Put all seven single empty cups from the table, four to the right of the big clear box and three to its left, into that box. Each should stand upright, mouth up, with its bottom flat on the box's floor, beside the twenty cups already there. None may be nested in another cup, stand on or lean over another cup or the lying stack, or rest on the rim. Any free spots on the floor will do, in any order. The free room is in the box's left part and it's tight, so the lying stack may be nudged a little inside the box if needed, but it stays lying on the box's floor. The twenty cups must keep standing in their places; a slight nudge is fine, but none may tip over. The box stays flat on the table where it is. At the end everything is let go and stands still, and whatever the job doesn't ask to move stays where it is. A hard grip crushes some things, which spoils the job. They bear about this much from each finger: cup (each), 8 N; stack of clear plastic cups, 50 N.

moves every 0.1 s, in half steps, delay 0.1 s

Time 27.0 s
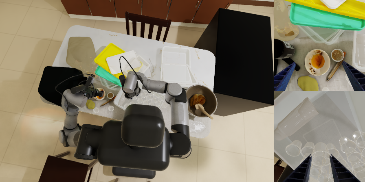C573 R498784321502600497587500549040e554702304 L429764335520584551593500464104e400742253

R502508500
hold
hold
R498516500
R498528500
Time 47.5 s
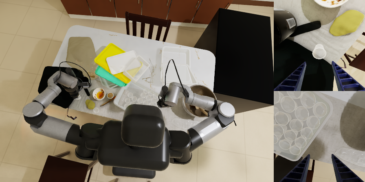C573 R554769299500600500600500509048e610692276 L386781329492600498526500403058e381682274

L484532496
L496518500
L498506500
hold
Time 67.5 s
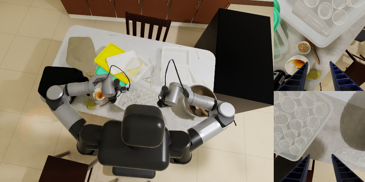C573 R554769299500600500600500509048e610692276 L458769317500600500526500404048e400692300

done
